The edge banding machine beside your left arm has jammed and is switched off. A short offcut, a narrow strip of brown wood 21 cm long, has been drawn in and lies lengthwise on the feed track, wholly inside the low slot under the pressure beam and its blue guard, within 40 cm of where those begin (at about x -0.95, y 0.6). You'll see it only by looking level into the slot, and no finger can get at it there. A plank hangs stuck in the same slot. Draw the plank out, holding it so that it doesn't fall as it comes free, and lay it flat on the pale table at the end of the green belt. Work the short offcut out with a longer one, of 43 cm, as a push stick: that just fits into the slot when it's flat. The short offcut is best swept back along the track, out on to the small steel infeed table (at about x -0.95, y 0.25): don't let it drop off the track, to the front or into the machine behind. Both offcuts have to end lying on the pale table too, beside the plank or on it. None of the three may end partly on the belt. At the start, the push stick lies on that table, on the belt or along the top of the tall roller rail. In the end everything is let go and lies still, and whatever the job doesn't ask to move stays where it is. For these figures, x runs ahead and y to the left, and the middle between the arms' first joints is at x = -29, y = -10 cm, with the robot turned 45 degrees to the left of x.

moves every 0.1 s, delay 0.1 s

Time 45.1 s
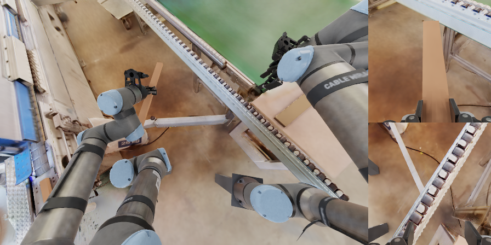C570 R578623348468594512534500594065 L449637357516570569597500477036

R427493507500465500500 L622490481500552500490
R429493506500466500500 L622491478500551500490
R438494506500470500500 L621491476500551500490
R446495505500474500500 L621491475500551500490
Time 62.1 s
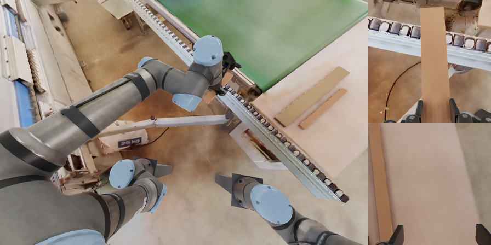C570 R708636294530594514544500410087 L534632344523594526575500434035

L628511518500513500490
L627517517500513500490
L626523516500513500490
L624531515500513500490
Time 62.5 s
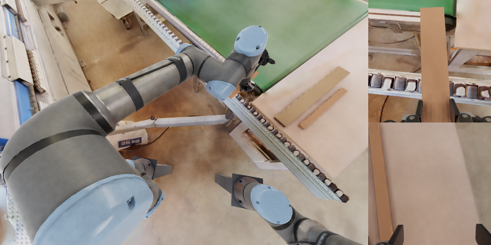C570 R708636294530594514544500410087 L565634350525594523567500426035

L622538514500512500490
L619547512500512500490
L616555511499511500490
L612563509499511500490
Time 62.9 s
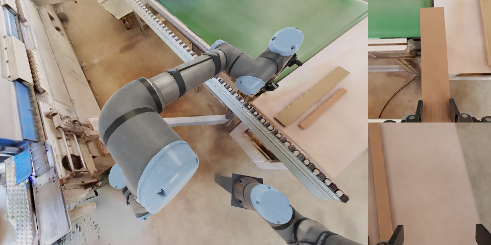C570 R708636294530594514544500410087 L594642354528594521559500419035

L610569508499511500490
L603576508500510501490
L598581507500509501490
L580587506500507501490
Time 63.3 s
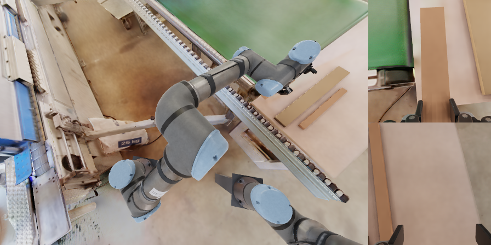C570 R708636294530594514544500410087 L620657357529594518552500415035

L564591505500505500490
L544584504500503500490
L529576503
L518559501
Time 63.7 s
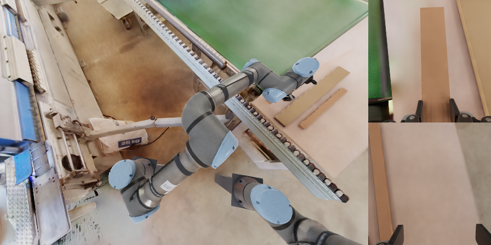C570 R708636294530594514544500410087 L638679359530594516548500412035

L510546500
L505531499
L503520499
L502512499
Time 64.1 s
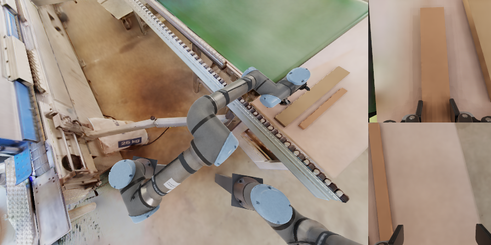C570 R708636294530594514544500410087 L640689360530594516547500412035

L501507499
L501504499
L501503499
L501502499
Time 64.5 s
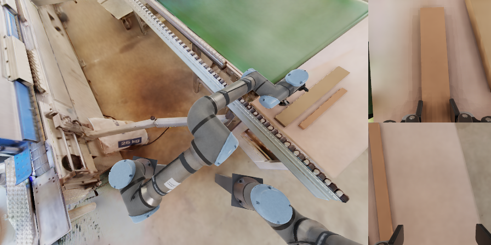C570 R708636294530594514544500410087 L640690360530594516547500412035

hold
hold
hold
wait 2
L499499500500500500526
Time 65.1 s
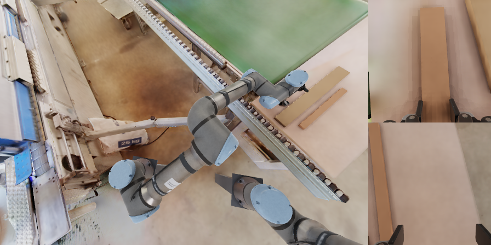C570 R708636294530594514544500410087 L640691359530594516547500412035

L499499500500500500526
L499499500500500500526
L499499500500500500526
L499493500500500500522
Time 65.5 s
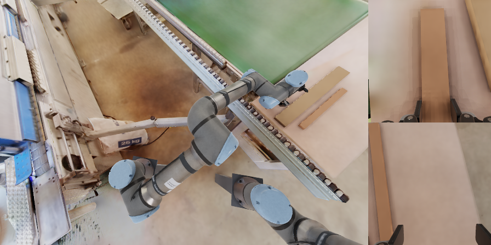C570 R708636294530594514544500410087 L640691359530594516547500412046

L498486499500500500507
L495471497
L491459495
L481443492
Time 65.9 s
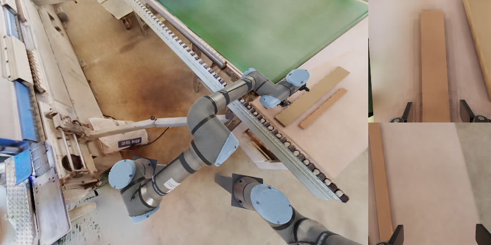C570 R708636294530594514544500410087 L640688359530594516547500412061

L473432489
L468429487
L465429486
L470441488
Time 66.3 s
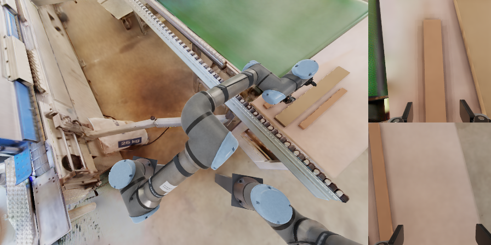C570 R708636294530594514544500410087 L634671356530594516547500412061

L476454490
L484470493
L490482496
L494491498
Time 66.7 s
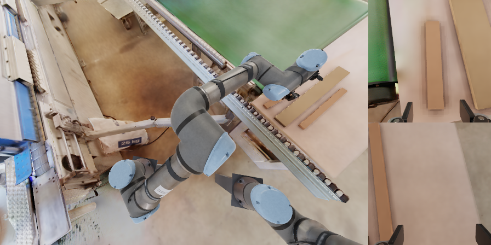C570 R708636294530594514544500410087 L629661354530594516547500412061

L497495499
L499498500
hold
hold
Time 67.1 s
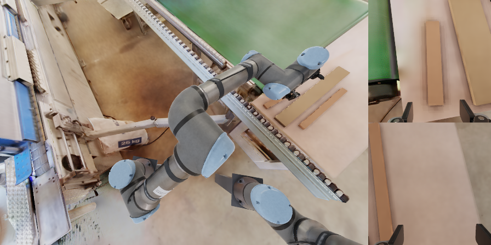C570 R708636294530594514544500410087 L627659354530594516547500412061

hold
hold
L501502500
L500503500
L500503500
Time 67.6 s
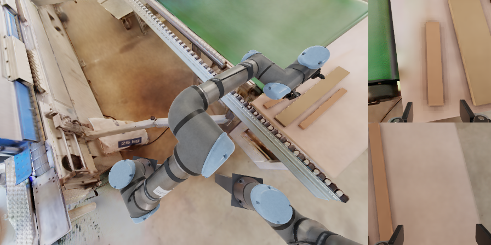C570 R708636294530594514544500410087 L628659354530594516547500412061

L500502500
hold
hold
hold
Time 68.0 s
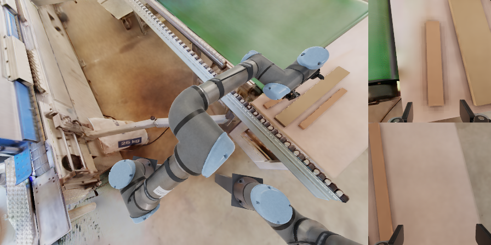C570 R708636294530594514544500410087 L628659354530594516547500412061

hold
hold
hold
hold
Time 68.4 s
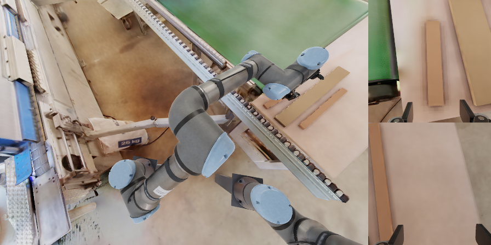C570 R708636294530594514544500410087 L628660354530594516547500412061

hold
hold
hold
hold
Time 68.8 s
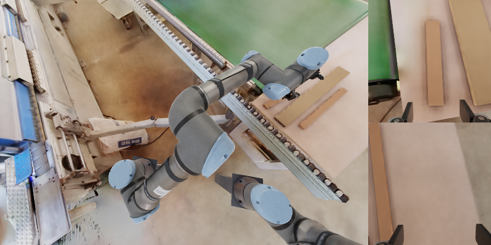C570 R708636294530594514544500410087 L628660354530594516547500412061

hold
hold
hold
hold
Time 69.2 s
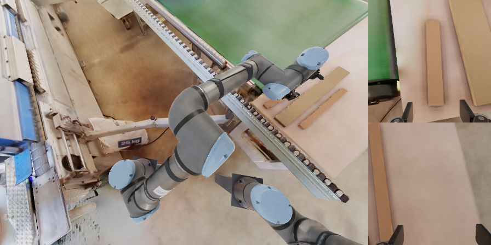C570 R708636294530594514544500410087 L628660354530594516547500412061

done
